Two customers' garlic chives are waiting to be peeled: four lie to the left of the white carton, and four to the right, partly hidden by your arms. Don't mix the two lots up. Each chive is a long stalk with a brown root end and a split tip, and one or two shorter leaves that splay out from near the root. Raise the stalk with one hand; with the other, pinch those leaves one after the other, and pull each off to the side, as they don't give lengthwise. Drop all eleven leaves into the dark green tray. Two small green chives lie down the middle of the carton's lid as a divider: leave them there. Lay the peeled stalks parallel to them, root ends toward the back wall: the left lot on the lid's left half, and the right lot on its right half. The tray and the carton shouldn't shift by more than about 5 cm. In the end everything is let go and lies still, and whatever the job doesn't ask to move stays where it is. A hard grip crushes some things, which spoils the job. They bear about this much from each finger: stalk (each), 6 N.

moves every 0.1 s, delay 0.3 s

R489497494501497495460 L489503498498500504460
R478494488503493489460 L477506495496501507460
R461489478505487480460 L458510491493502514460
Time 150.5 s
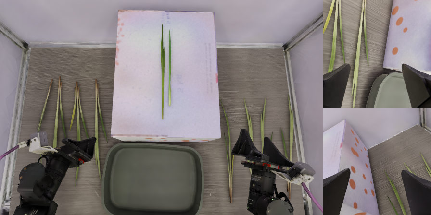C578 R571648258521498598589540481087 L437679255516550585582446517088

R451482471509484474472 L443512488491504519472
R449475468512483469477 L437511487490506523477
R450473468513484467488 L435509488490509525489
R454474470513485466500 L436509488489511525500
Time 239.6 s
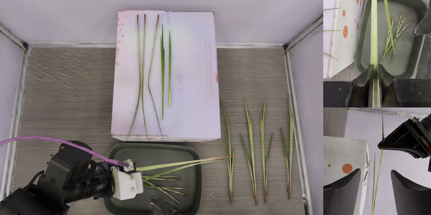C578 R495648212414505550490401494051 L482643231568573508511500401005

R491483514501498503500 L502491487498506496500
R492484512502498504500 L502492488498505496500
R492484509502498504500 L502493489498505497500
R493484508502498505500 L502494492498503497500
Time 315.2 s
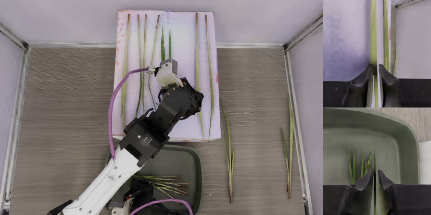C578 R477693218427557537508453588020 L530650288550551569571430500018

R535461504499514506500 L479449489515500500500
R560468504498523508500 L474458480516508505500
R580482504496529507500 L472473473516515509500
R590494504493534505500 L469489463516524516500
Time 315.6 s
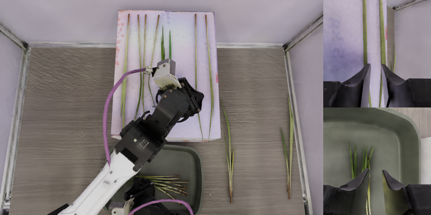C578 R481688218429559539509454588021 L527643286551547572571429496017

R593496505493536505500 L467496458517531520500
R592496504493537506500 L466497457518535522500
R594498503492537505500 L465496456519538522500
R595501502492536504500 L466498454519539523500
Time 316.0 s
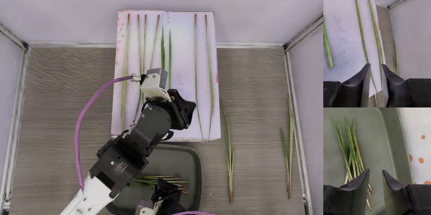C578 R508683219441556558540458582021 L517635273559543569576441472017

R596504502491536503500 L467505450517540525500
R596509504490534502500 L466511448515540527500
R595512506489532501500 L465515447514540527500
R589515511489527501500 L463518445513540528500
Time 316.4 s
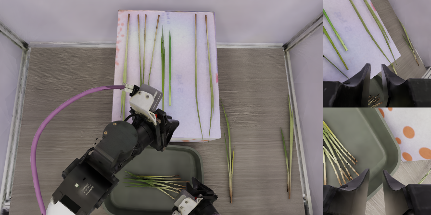C578 R532679222457554572566465566021 L508630263570541558572460442017

R581516514489521502500 L462518444512540528500
R570516522491514503500 L461518442512540528500
R561514531493510504500 L460514442512540527500
R554509541496506505500 L461509445511537523500
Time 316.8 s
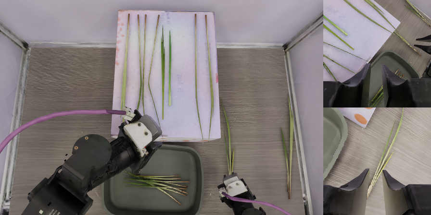C578 R566680228489558581590471533021 L499629249576550542554488417017

R553499553501506505500 L463505447510534521500
R559485562507508503500 L469505455507528516500
R565476569512510500500 L475507462504523514500
R569476570512511499500 L484508473500517509500
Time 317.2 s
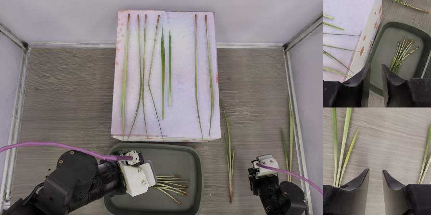C578 R591693235504575567597481516021 L487630234572564525522512403017

R571481567510513499500 L491508482498512506500
R567483561508513499500 L495506488496508503500
R561484555507512499500 L498505491496505501500
R549484543507511498500 L499504492495504500500
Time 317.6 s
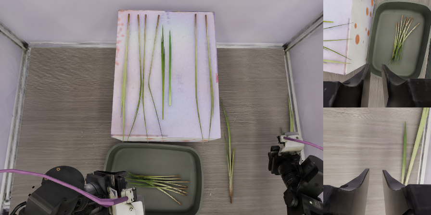C578 R609693249512574566598482502021 L482630229569570520509519402017

R539485534506510498500 L500504492495504500500
R524486523506506499500 L500504493495503500500
R515485517506504499500 L500503495496502500500
R509485512506502499500 L500503499
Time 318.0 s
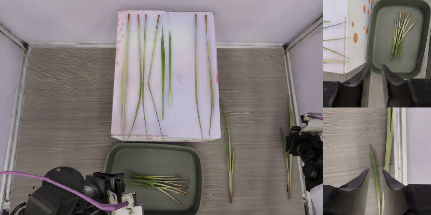C578 R626694262520574565598482491021 L482631227569571516505518402017

R507485512506502499500 L500503501
R506485512505501498500 L501503502
R506485512505501498500 L501502502
R506486511505501498500
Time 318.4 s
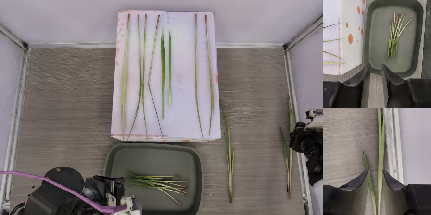C578 R627694263520574564598483489021 L482631226569571513503515401017

R504491508504501499500
R501496504
R500499501
hold
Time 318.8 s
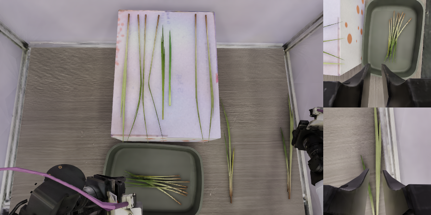C578 R629690265522570568597482487021 L482632226569571513503515401017

hold
R502515501
R504526501500499500500
R506535501
